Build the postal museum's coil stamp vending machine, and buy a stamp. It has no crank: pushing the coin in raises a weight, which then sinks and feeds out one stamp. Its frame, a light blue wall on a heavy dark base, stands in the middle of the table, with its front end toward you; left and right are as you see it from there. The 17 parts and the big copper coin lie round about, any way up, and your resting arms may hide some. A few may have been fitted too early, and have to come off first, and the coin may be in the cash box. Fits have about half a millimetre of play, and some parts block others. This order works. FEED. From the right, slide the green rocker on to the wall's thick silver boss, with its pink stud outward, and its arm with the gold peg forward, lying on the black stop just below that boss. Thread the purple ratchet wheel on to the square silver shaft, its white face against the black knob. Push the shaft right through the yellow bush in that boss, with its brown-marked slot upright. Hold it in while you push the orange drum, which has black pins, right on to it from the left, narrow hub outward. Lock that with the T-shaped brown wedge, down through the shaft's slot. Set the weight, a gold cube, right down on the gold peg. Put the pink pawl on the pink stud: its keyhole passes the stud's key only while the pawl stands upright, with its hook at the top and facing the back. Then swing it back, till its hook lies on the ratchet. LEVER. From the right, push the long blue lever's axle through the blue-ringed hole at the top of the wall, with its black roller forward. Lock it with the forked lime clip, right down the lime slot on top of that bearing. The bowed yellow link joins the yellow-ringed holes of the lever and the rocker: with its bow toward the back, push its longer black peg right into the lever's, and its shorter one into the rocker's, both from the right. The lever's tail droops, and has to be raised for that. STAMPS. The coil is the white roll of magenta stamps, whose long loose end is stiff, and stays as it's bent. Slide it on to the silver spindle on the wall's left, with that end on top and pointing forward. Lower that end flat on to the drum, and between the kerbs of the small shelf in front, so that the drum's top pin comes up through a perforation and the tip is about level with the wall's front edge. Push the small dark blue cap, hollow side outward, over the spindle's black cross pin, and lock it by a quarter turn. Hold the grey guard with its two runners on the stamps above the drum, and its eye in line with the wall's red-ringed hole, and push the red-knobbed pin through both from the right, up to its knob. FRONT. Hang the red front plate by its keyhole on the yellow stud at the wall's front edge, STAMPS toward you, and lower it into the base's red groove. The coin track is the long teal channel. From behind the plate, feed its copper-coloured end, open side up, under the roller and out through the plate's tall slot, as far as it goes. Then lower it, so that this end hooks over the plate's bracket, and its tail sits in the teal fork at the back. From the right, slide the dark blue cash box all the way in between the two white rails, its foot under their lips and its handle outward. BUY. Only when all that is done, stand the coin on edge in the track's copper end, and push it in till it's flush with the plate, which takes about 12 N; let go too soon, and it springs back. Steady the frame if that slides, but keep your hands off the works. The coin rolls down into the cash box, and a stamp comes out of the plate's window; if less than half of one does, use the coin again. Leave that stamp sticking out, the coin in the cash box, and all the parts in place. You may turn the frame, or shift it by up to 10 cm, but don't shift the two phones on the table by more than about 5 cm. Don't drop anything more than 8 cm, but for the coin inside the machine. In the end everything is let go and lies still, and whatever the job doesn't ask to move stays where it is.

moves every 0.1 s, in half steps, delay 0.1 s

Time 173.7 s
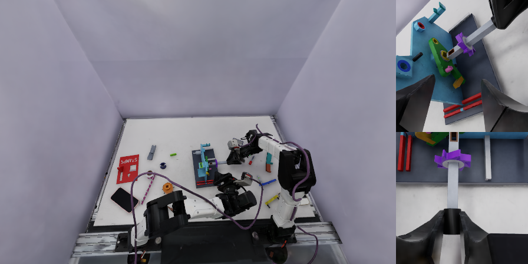C552 R540703354415551488488502599020 L530692332498523597574565486060

R488488502
R487488504506498503490
R489488506506498503490
R489488506506498503490
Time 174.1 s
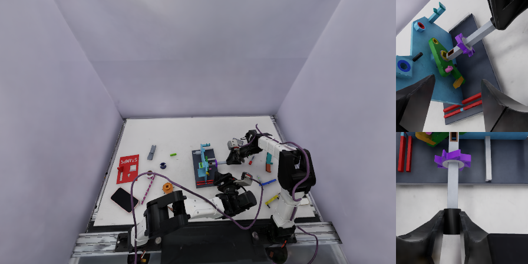C552 R540703354415551488488503599020 L530692332498523597574565486060

R489488504506498503490
R489488504506498503490
R491488505506498503490
R491488505506498503490
R491488505506498503490
R491488505
R491490505
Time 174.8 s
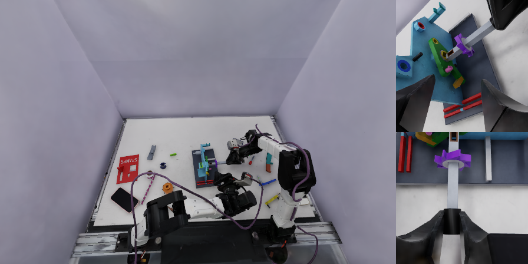C552 R540703354415552488487502599020 L530692332498523597574565486060

R491492505
R491492503
R493492503
R493492503
R493492503
R493492503
R499496504502500502490
R506498503502502500490
R509498506
R513500506
R515502506502500502490
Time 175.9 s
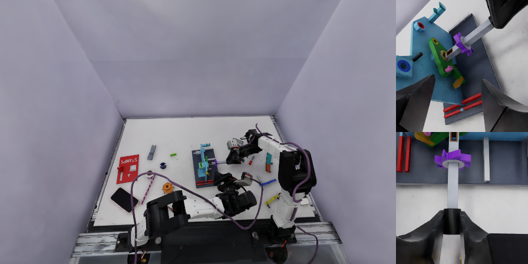C552 R540702354415552489487501599020 L530692332498523597574565486060

R519502507501500504490
R511502506
R506504501
R504508499
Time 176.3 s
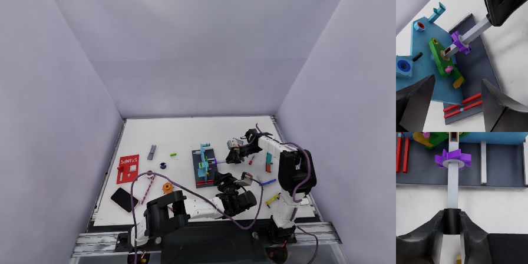C552 R539701355415551489486498599020 L530692332498523597574565486060

R506510499
R506510499
R506508499
R506510499
R506508499
R506508499
R506508499
R506508499
R507508497
R505508497
R503508496
R503506496
